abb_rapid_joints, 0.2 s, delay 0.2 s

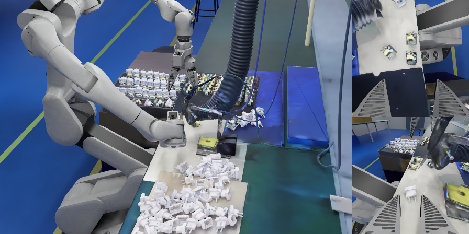R joints -3 -42 -127 -58 64 32 66, 475 -86 51, -19 77 -61, 97 24 0, 52. L joints -29 67 127 -117 -21 37 -64, 453 264 114, 0 -9 -100, -99 11 -1, 119. Camera 820 -1704 1066, -17 86 -48, 98 20 0
T_ROB_R: MoveAbsJ [-3.3,-42.5,-127.2,-58.0,64.4,32.3,65.7], vmax, fine, tool0;
T_ROB_R: g_MoveTo 52.2;
T_ROB_L: MoveAbsJ [-29.2,67.0,126.6,-117.2,-21.2,36.7,-63.9], vmax, fine, tool0;
T_ROB_L: g_MoveTo 118.8;

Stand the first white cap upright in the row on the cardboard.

T_ROB_R: MoveAbsJ [-5.5,-40.6,-126.8,-56.5,64.5,33.2,64.3], vmax, fine, tool0;
T_ROB_R: g_MoveTo 53.6;
T_ROB_L: g_MoveTo 119.7;
